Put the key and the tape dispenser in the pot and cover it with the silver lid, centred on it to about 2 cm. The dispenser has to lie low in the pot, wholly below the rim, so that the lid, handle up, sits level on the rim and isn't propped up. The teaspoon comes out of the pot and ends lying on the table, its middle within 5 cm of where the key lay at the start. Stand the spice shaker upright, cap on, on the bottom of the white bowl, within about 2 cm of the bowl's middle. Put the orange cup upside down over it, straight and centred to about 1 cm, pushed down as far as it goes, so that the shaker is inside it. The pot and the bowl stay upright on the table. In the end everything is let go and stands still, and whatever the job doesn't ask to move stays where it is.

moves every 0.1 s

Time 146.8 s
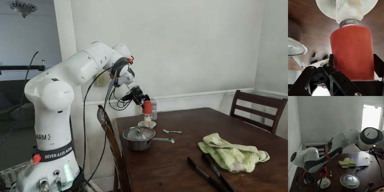C513 R504585525552568449570501572066e455498450

hold
hold
hold
hold
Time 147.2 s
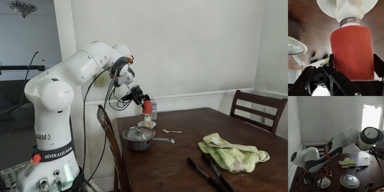C513 R504585525552568448570501572066e455497449

R500502501
R500514502
R500525502
R500538503
R501547505
R501539506
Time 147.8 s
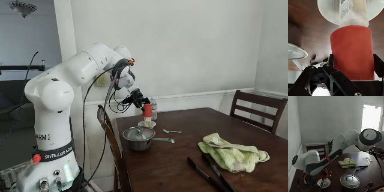C513 R504592523552568448569502572066e456500450

R501537508
R501532510503501499490
R500529511503501499490
R501527511503501499490
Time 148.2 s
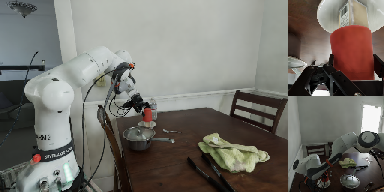C513 R504600523552568448569503572066e457504451

R501525511503501499490
R501522510503501498490
R501518510502501498490
R501516510
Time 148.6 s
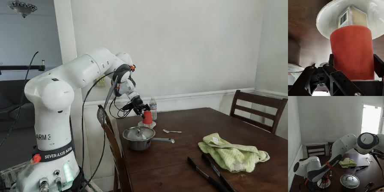C513 R504604523552568448569502572066e457506451

R501516511
R501518510
R501519510503501499490
R501518510503501499490
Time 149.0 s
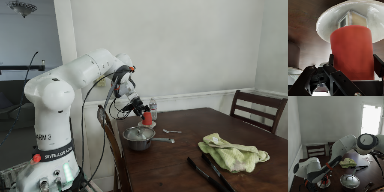C513 R504606523552568448569502572066e457507452

R502515509e493512508
R502512509e493511507
R501510509
R499508508
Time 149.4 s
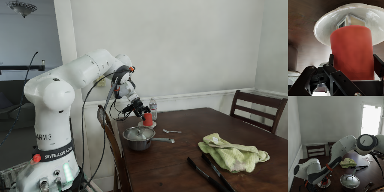C513 R505608523554567449568501573066e456508452

R498508508502502500490
R498507506502502501490
R497507505
R498505503
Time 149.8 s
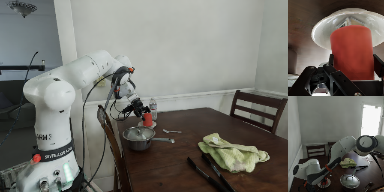C513 R504609525553568449569500572066e455509453

R499503502
hold
hold
hold
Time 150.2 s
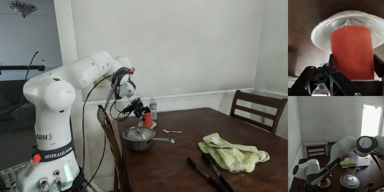C513 R504609525552569449570500572066e455510454

hold
R499500499500500500522
R499500499500500500522
R499500499500500500522
